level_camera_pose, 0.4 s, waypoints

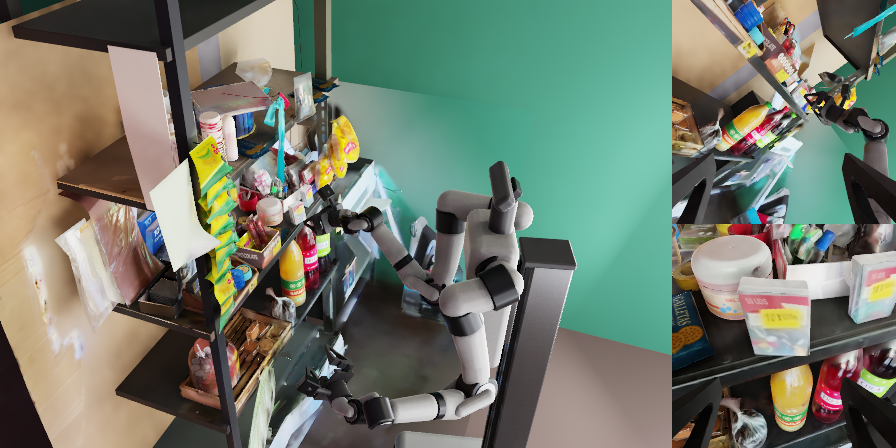R -69 1153 1720, -71 38 59, 64 1 76, 76. L -44 1210 1155, -43 -16 89, 58 -81 13, 81. Base. Camera 1197, 0 56 83, 100 0 0
R483788680429538559564501576076 L489802539457484589558419513081 B500500500

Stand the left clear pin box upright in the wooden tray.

R483776680429538560564501576076 L489790539457484589558419513080
